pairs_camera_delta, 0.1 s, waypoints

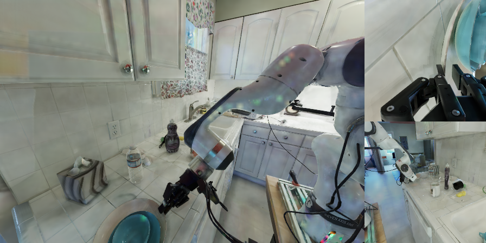R -67 320 441, -70 68 -20, -49 -66 -57, 20. Camera 489, 2 -94 -33

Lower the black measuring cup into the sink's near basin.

position x=+39 y=-43 z=+2 rotation rx=-0.5 ry=+0.6 rz=+0.0 grip=-1
